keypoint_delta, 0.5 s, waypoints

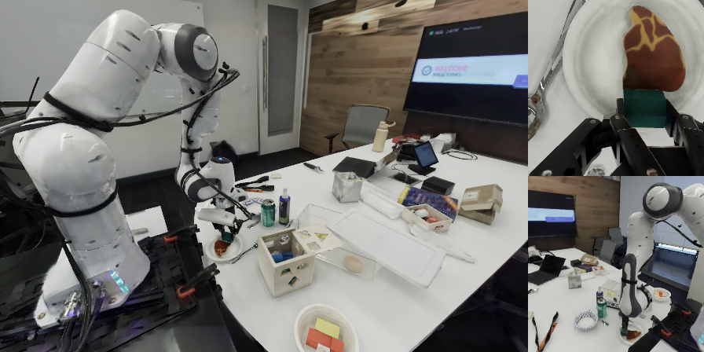R -151 616 682, 0 100 0, -96 0 29, 40. Camera 649, 0 44 90, 100 0 0

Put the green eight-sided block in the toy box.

R527369483469499514544500488
